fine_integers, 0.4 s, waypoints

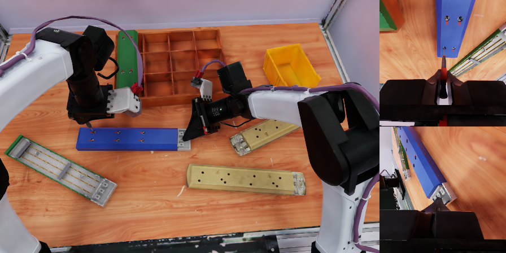R 332 -9 23, -3 84 -55, 46 -47 -75, 0. L 339 247 103, 0 6 -100, -100 -6 -1, 13. Camera 7 -1 697, 46 -2 -89, -1 -100 2
33196,-892,2271,-20932,-5258,-2468,0,33874,24655,10285,-22495,21260,626,1316

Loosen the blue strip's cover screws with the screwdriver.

32720,-2023,-449,-21810,-5105,-2124,0,33833,24655,10184,-29776,9593,791,0
